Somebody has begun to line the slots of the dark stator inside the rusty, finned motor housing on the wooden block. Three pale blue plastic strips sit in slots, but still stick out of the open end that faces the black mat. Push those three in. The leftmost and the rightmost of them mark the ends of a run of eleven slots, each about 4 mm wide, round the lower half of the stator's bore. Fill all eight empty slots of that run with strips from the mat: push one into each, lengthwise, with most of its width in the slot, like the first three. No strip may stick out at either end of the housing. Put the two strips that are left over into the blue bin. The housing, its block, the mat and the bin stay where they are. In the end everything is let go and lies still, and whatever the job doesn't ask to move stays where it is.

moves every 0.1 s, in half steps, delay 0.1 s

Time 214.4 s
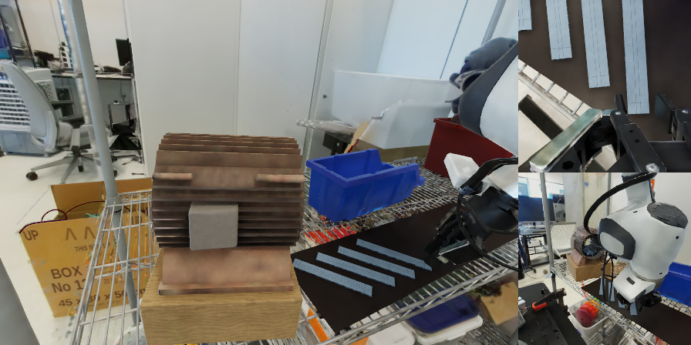C525 R592589346465592518549502587036e606434274

R496534511
R496528511
R495524513
R495518513
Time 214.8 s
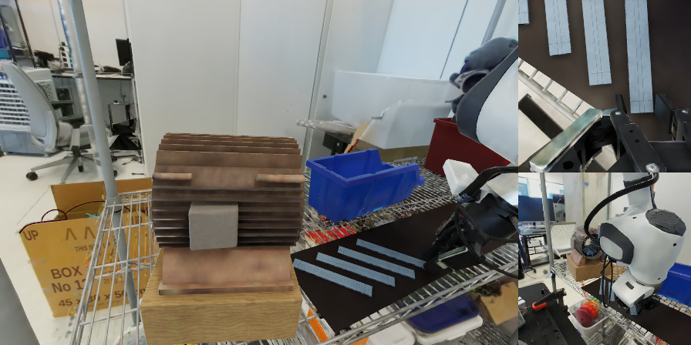C525 R593592346465592518549502587036e606436276

R495514513
R494512511
R496510511
R497510508
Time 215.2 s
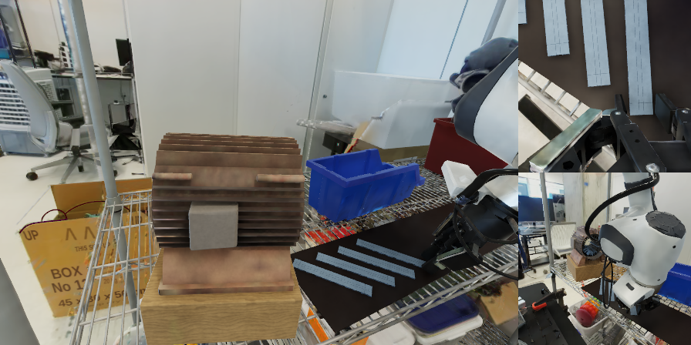C525 R592593346464592518549502587036e606437276

R499508507
R500506504
hold
hold
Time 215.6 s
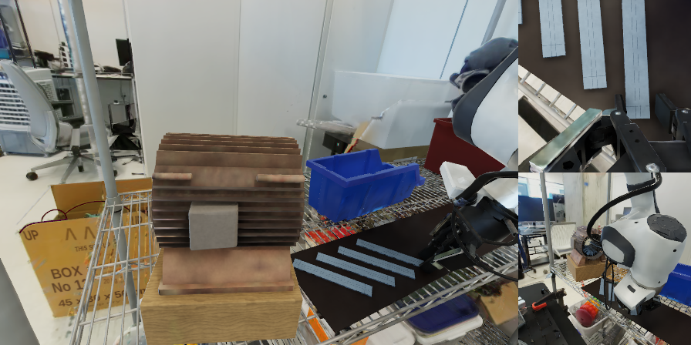C525 R592593347464591519548501588036e607438277

R498502496
R498502496
R498502496
R498502496
R498502496
R498502496
R498502496
R498502496
R498502496500500500464
R498502496500500500464
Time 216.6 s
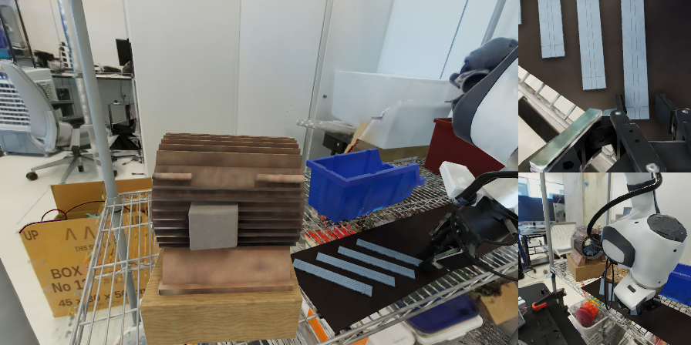C525 R592593348464591519548501588034e607438277

R500502496501500497468
R506496493501500497478
R506496493501500497478
R506496493499500498478
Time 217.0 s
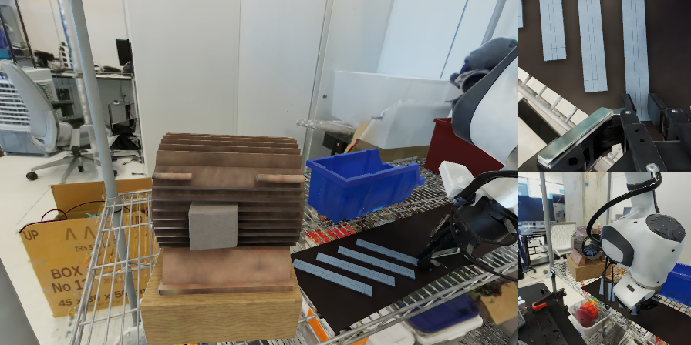C525 R591593348463591519548501588021e607438277

R506496493
R506496493
R506496493
R506496493
R506496493
R506496493
R506496493
R506496493
R506472493
R506448493499498498490
R505402502499490492490
R506358508501484487490
R501320513501478482490
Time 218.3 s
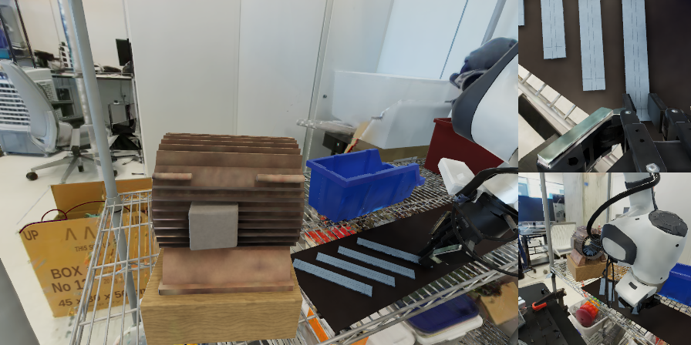C525 R592590349465592518545499589021e607436275

R494348501500484489490
R492344492497482488490
R498346490496480485490
R505334496495474478490
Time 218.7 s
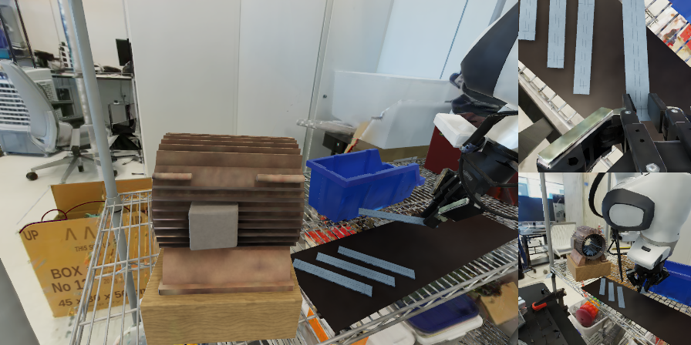C525 R591570354471594516534494594021e605425265

R500332515496470476490
R496338530495466474490
R495370550495466474490
R500404565497468473490
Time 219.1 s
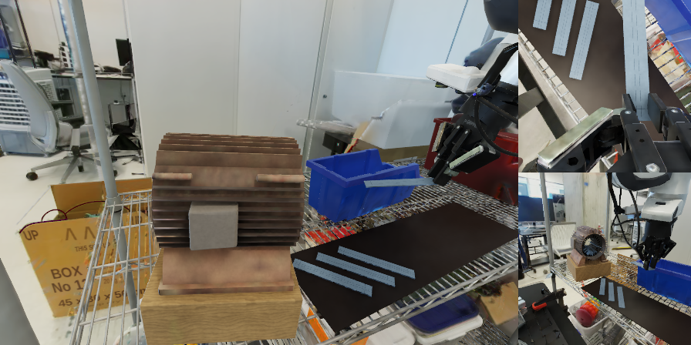C525 R590549359481597511514491599021e605418256

R505440563496476476490
R507466571498476475490
R508482584497474473490
R508488584497476473490
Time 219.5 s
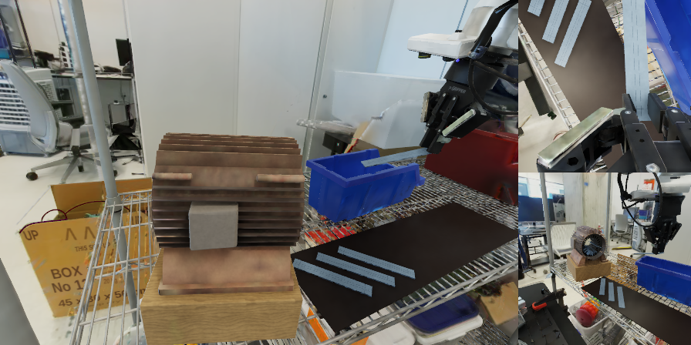C525 R588539368489599509498490599021e603420257

R504490592496472471490
R505488598498470470490
R508486595499472472490
R508484599499470472490
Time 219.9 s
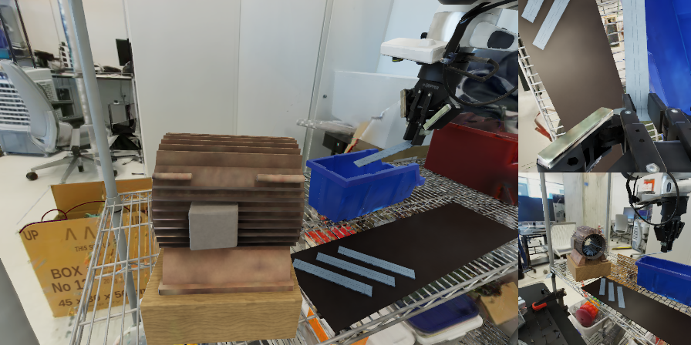C525 R587539378498600508484492598021e599426264

R509482603498470470490
R511482597499472472490
R513494601501472471490
R514506603500470470490
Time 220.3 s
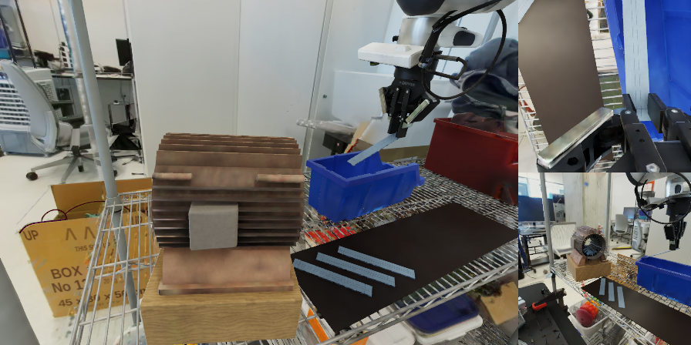C525 R585539391507599509469494595021e595436272

R515510596501472471490
R514534579501480476490
R515552561501486482490
R517556545500490485490
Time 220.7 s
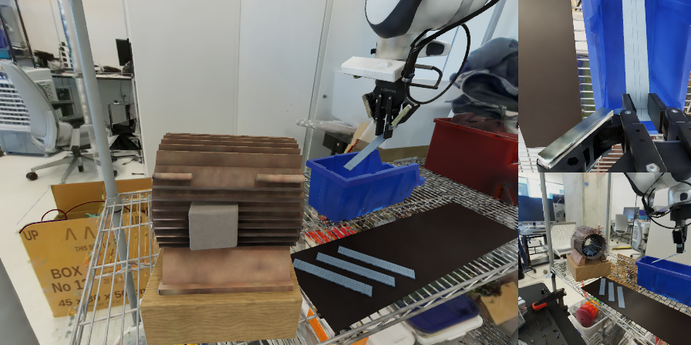C525 R584543403516598511455498589021e593449280

R518562532502494488490
R517558523502496490490
R515552520504498494490
R512528519504500494490
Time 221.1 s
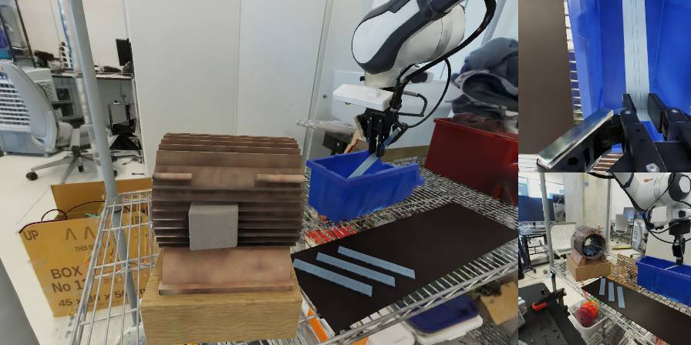C525 R584558406520597510452501588021e592460285

R512520517
R509512516
R509510516
R509508516
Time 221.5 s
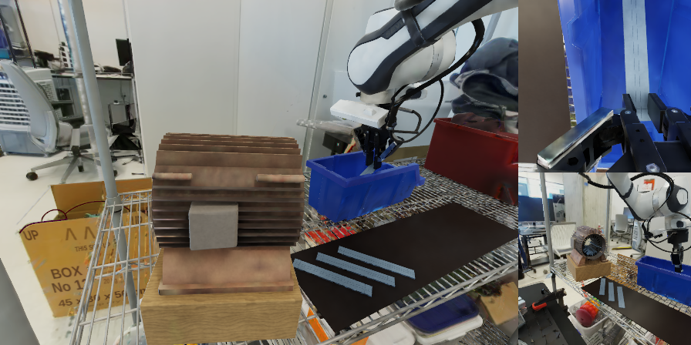C525 R585566406521597510451502587021e591465286

R509504516
R509500516
R508498514
R508496514
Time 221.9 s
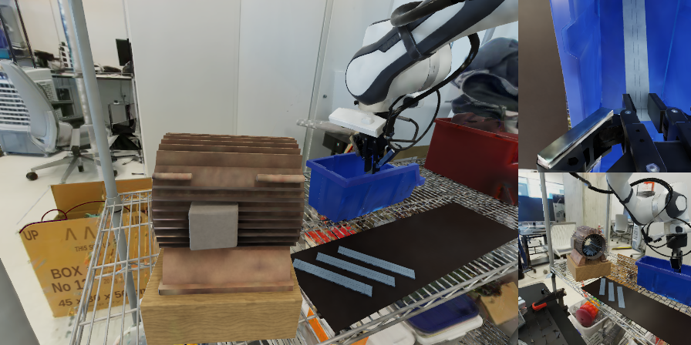C525 R585570406521597510450502587021e591468287

R508496514
R506492515
R506486515504504500490
R506482513504504500490
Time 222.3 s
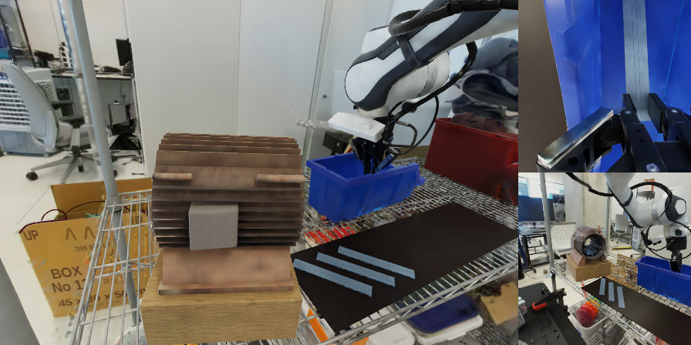C525 R585573406521597510450502587021e591470287

R506482513504504500490
R505482511504504498490
R505480511504504498490
R507482510
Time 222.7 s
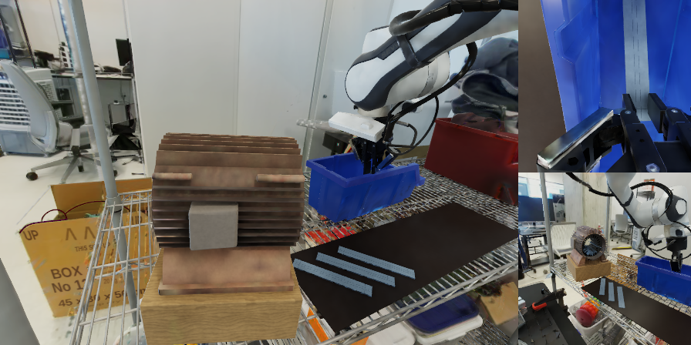C525 R585572407521597510451501587021e592470288

R507486506
R507490501
R504496498
R500498496
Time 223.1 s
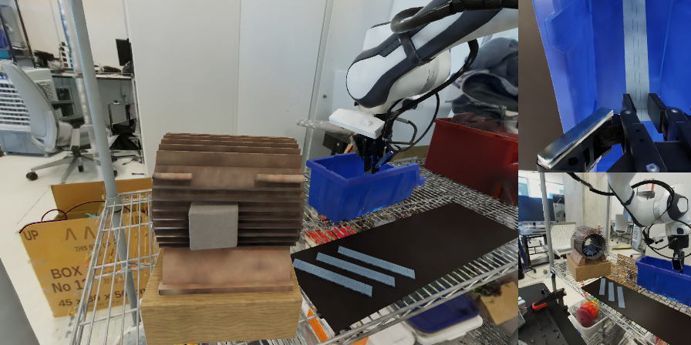C525 R586571409521597512452500588021e592470288

R499498494
R500498496
R502498495
R502498495
R500498496
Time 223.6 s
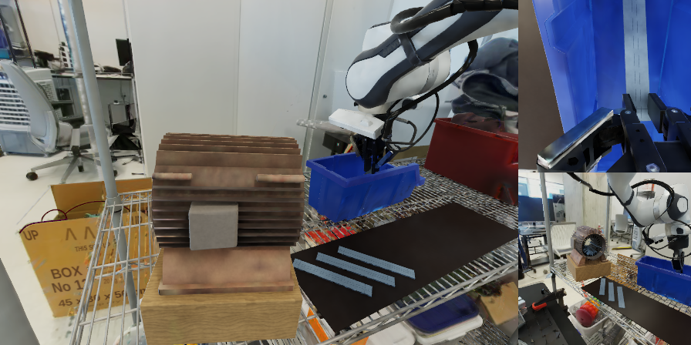C525 R586571409522597512452500588021e592470288

R501498497
R501496497
hold
hold
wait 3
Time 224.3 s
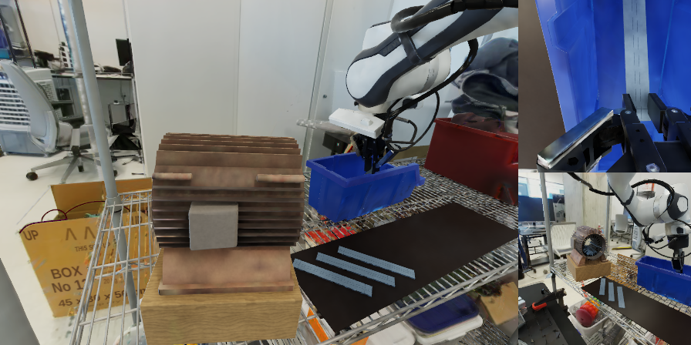C525 R586570408522597511452501588021e592470288

hold
hold
hold
R501502497500500500514
R501502497500500500514
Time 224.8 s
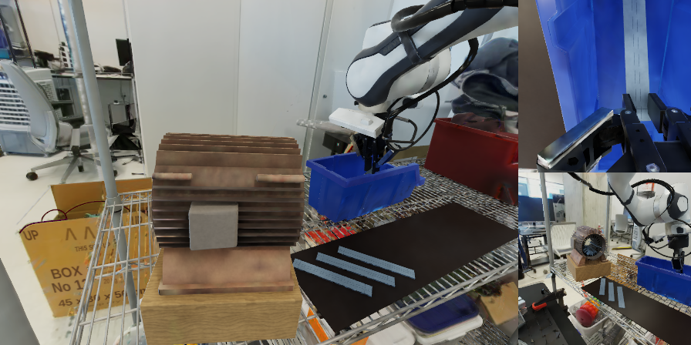C525 R586570408522597511452501588021e592469288

R501502497500500500514
R499502498500500500507
hold
hold
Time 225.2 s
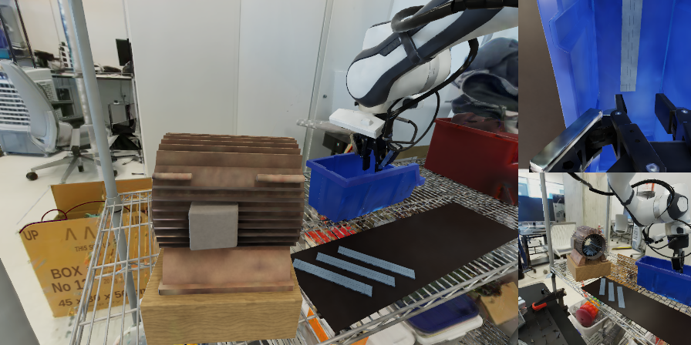C525 R586571408522597511452501588036e592469288

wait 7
R501478502
R501456502
R501416502
R504384498
R502370475497506503500
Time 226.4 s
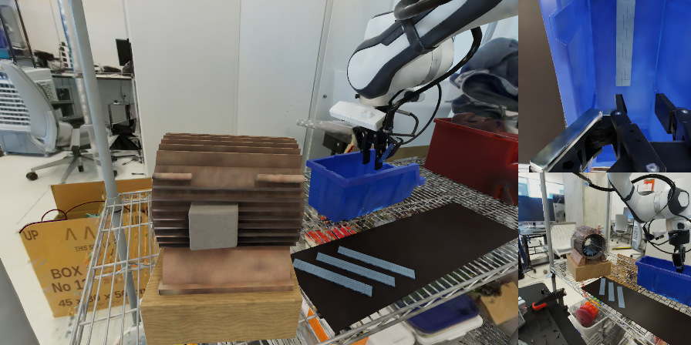C525 R585566409521597512452499588036e592467287

R504368455497512508500
R503412425496522517500
R501458400495532524500
R501492410495528519500
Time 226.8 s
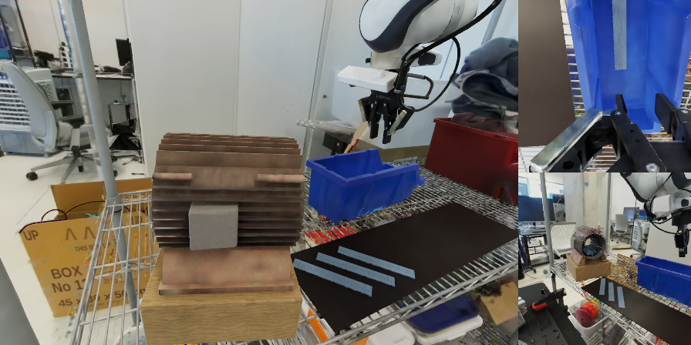C525 R585547405517598512457497590036e593453282

R500516409497530523500
R496524408499534524500
R496520425501530522500
R495520422501532523500
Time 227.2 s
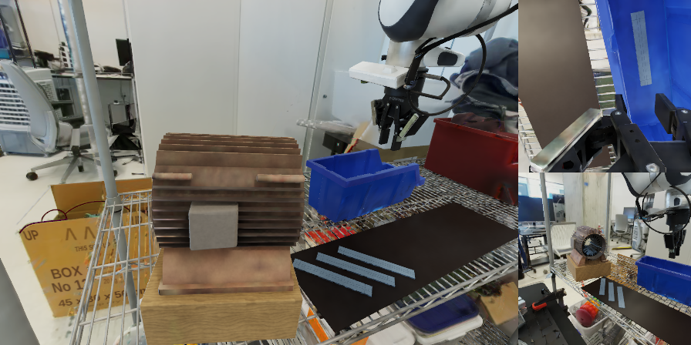C525 R584548393509599507471495595036e594441276

R493520418500534526500
R492516431501530523500
R495520428502532525500
R493524429502534525500
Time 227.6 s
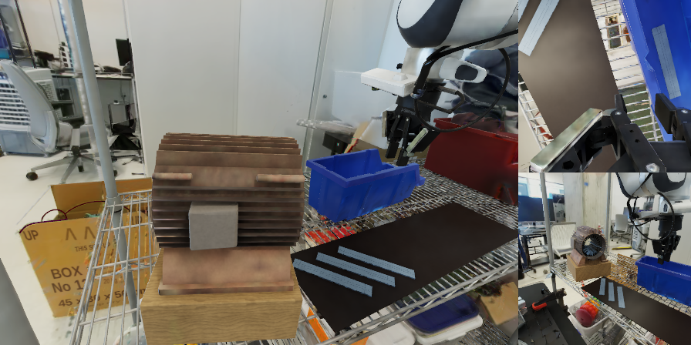C525 R583553381500600506485494599036e596434271

R496522439503532523500
R497530438503532523500
R497534438502534525500
R500534444502532525500
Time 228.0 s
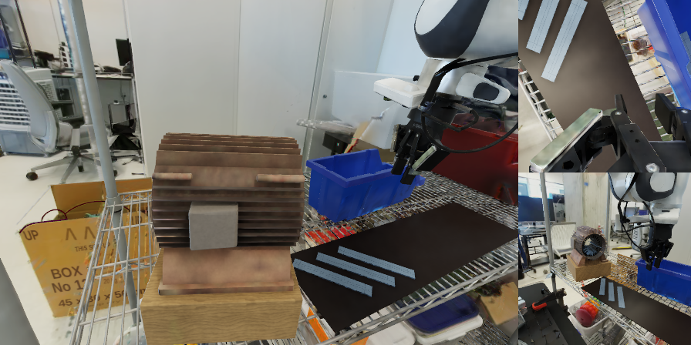C525 R582559370490599506499494600036e597429267

R503540446503532523500
R505544450503530523500
R503548451503530523500
R504554453503530523500
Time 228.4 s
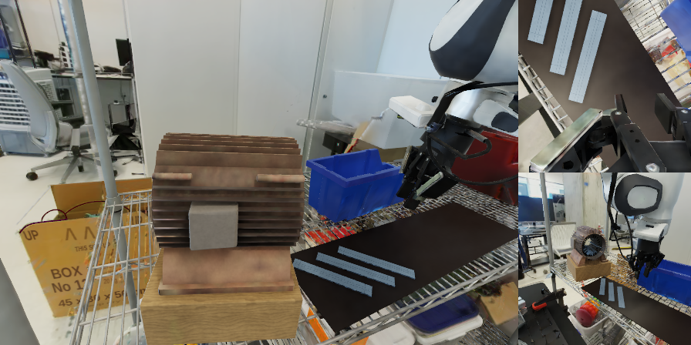C525 R580567358480598507515496599036e600427265

R504556455505530522500
R506558458505530522500
R508540479505522517500
R508544483504520515500
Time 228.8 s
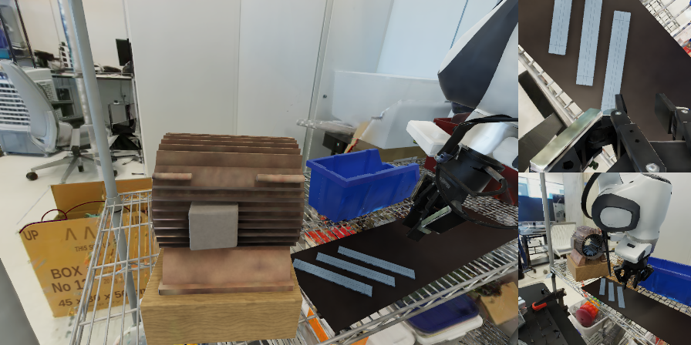C525 R579575348472596510528498596036e602427266

R507548491504520515500
R504554494504520515500
R504558500503518512500
R506554508502516510500
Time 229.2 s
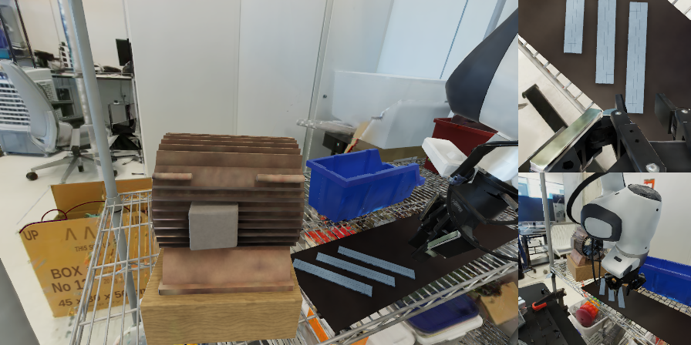C525 R579582340466593514537500593036e606428268

R503548518503514507500
R503534527505510507500
R501530537505508507500
R501528543504508505500
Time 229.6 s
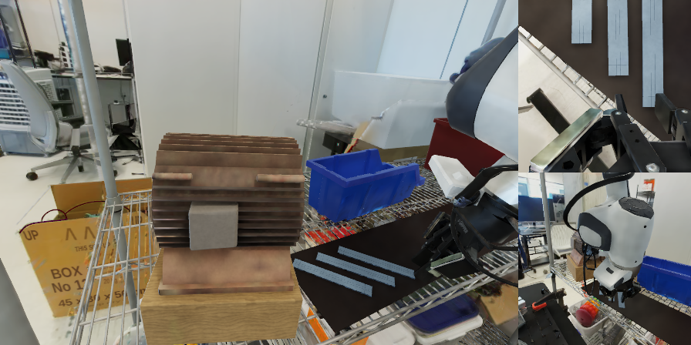C525 R580587336465592514540501591036e608431272

R501530548504508505500
R501532548506506504500
R500534546506506504500
R502536545506506504500
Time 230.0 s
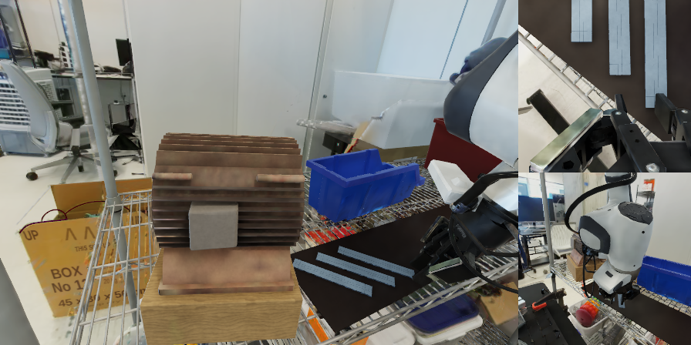C525 R580589335464592514540502591036e609432273

R503530547503508503500
R503524547503508503500
R503518547503508503500
R502514545504508505500
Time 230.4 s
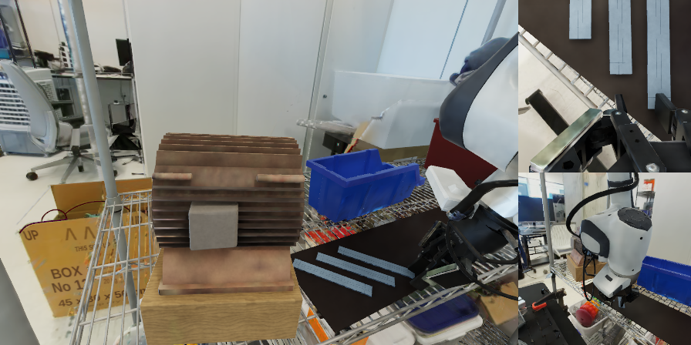C525 R580592336464592514540502591036e609434275

R504512544504508505500
R504512544503508503500
R504512540503506503500
R501508532
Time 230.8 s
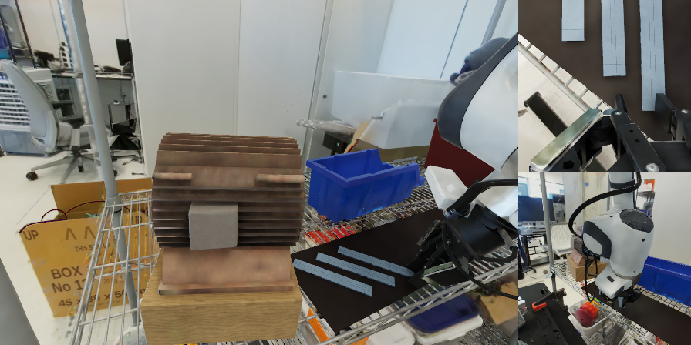C525 R580592338464592515542501591036e609435276

R499504522
R498502510
hold
hold
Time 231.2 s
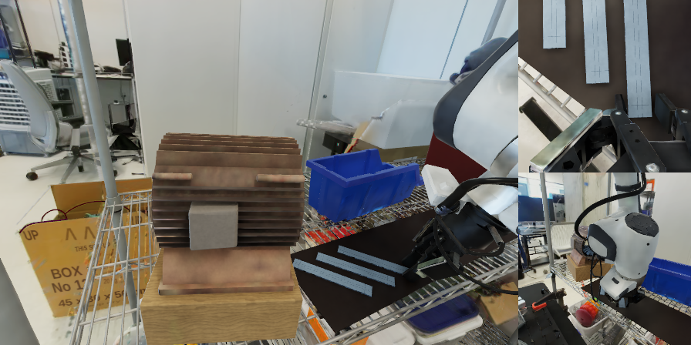C525 R580593342463591517544501590036e610438277

R498500496
R498500496
R498500496
R500500496
R500500496
R500500496
R500500496
R500500496
R500500496500500500464
R500500496500500500464
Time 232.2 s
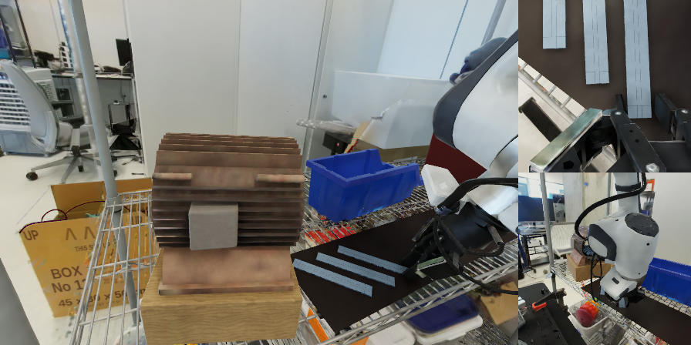C525 R580593342463591517544501590034e610438278

R500500496500500500468
R506500498500500500478
R506500498500500500478
R506500498500500500478
R506500498
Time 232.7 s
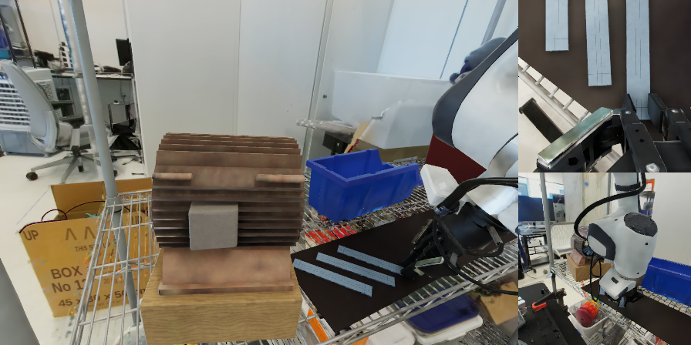C525 R579593341463591517543501590022e610437277

R506500498
R506500498
R506500498
R506500498
R506500498
R506500498
R506500498
R504476498
R504452498499498498490
R505408507499492494490
R501364517500486489490
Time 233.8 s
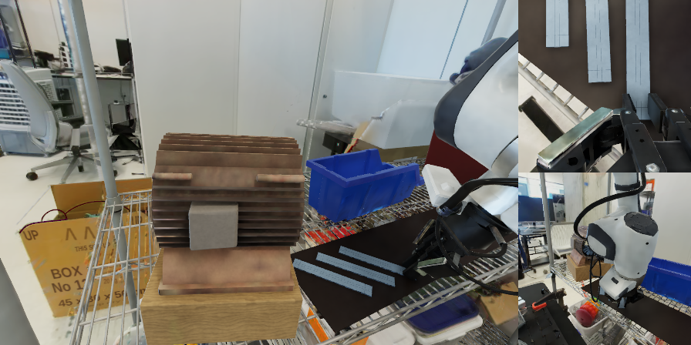C525 R580593341463591517543500590021e610437277

R491328524500480485490
R481354512500486489490
R480348504499484487490
R486350502498480486490
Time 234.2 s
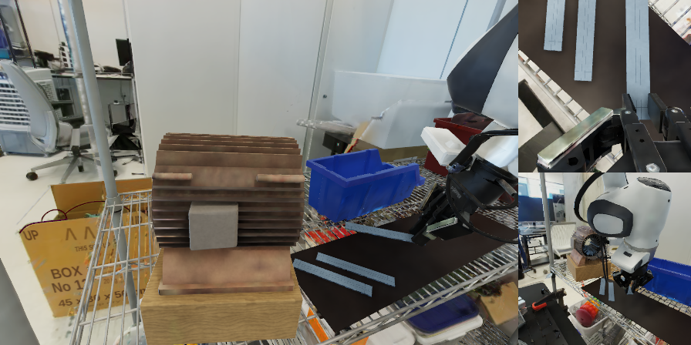C525 R582575347470594515533495594021e606426266

R496338511497474482490
R496334532497470477490
R499336548498468475490
R499370568497468473490
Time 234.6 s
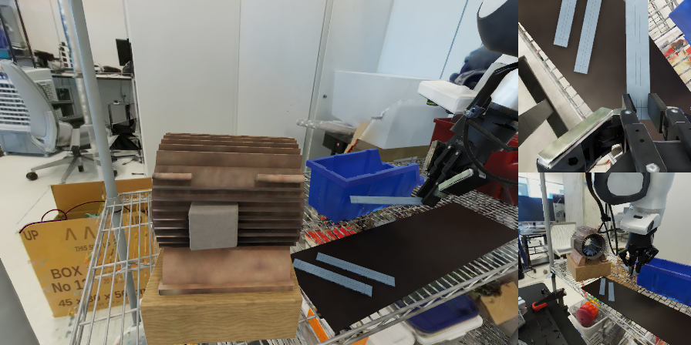C525 R582555351478597511517493598021e606418255

R498404581497470473490
R500438582498474475490
R501464593498476475490
R503482603500476474490
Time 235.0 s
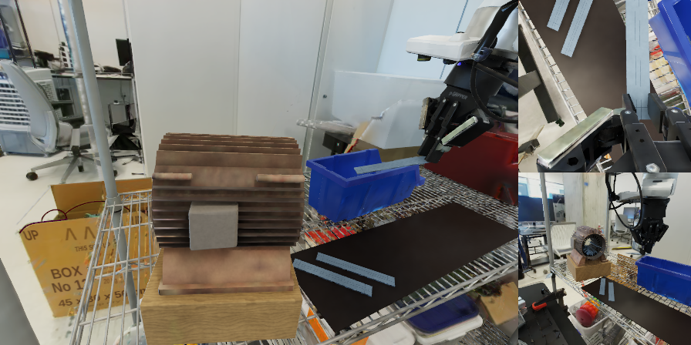C525 R583540360487599508499491600021e606416253

R502490610499474472490
R502494617499472472490
R503494618499470472490
R504492620501470471490
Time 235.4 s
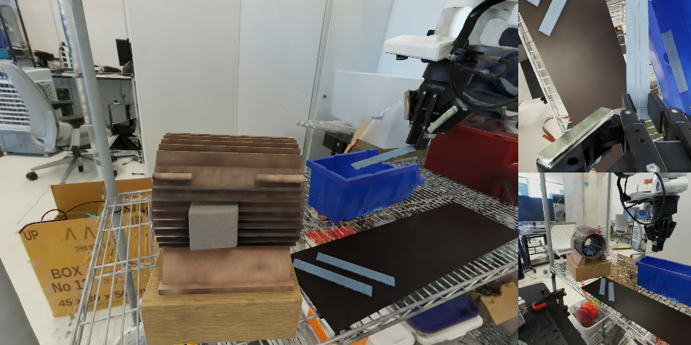C525 R584539373497600507485492599021e603423261

R504490620501470471490
R504488622501470471490
R504486620501470471490
R505498619501472471490
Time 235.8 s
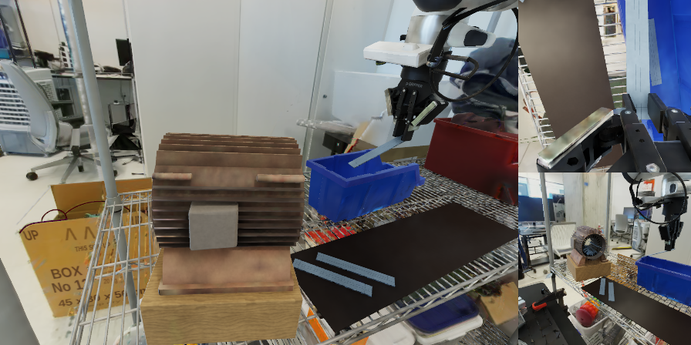C525 R585539387507599508470494595021e599432270

R507512619502472473490
R507522612502474473490
R506546591501480478490
R503564573501486482490
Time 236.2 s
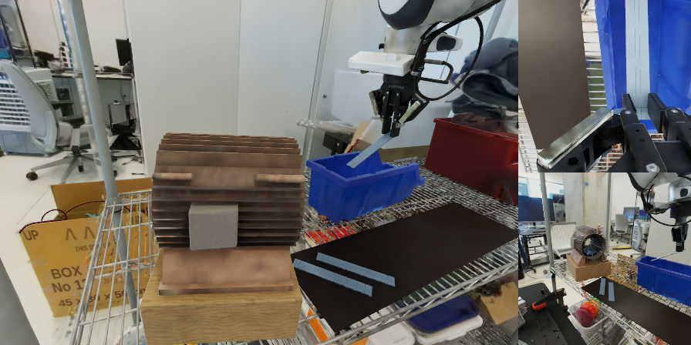C525 R586542400516598510457498590021e596445279

R500564552503490486490
R501568537502494490490
R499564529503496492490
R498558527506498493490
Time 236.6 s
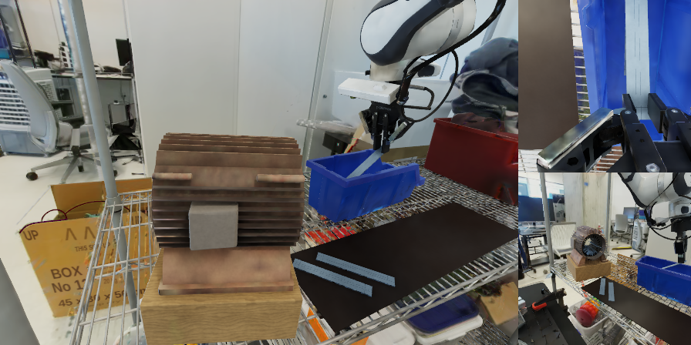C525 R586555405520598509453501588021e595457285

R498536525507498495490
R496528521507498495490
R496520521505500496490
R495518519506500498490
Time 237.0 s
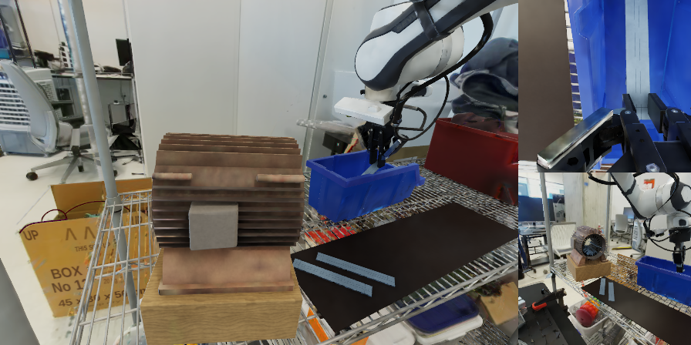C525 R587565406521597509452502587022e595463287

R493516520506500498490
R493512520506500498490
R493510518506500498490
R491506519506502498490
